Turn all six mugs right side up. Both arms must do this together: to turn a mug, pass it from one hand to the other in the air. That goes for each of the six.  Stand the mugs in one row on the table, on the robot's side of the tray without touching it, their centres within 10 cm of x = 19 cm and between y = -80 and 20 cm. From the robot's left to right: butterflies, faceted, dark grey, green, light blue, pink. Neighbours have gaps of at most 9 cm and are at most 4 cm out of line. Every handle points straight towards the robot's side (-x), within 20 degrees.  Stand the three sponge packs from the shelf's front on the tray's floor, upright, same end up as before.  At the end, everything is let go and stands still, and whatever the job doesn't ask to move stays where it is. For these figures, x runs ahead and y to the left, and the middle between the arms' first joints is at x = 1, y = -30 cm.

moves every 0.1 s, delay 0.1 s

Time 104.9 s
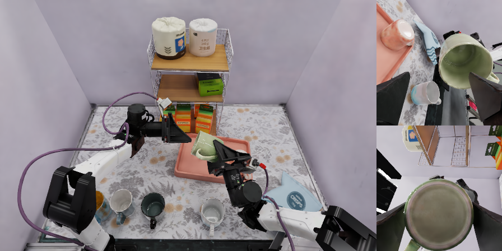C551 R515648345478478595479596518086 L497651354599510507512417446090

R502502501
R502501501
hold
hold
hold
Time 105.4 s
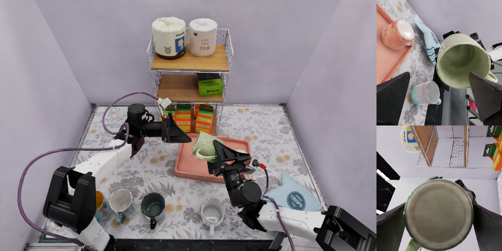C551 R515649346479479595480596517086 L497651354599510507512417446090

L508503499500499500493
L515505497500499500493
L520505496500499500486
L519504499501499500486
L515503503502498499486
L511504506501497500486
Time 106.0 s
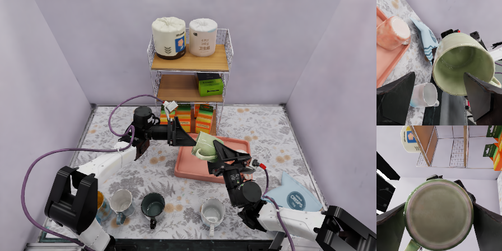C551 R515649346479479595480596517086 L502652351599511505512416447072

L510504506501497500486
L509504504501497500486
L510503504501497499486
L510503504502498499486
L507503505501498499486
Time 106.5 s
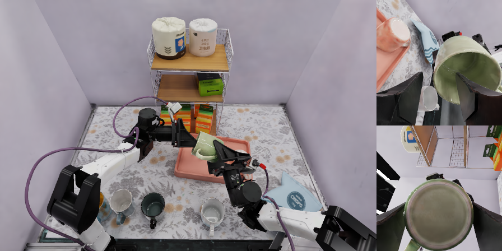C551 R515649346479479595480596517086 L506654351599511506512416447048

L504502506502498500486
L502501506502498500486
L501500506502498500486
L501500505502498500486
L501500505502498500486
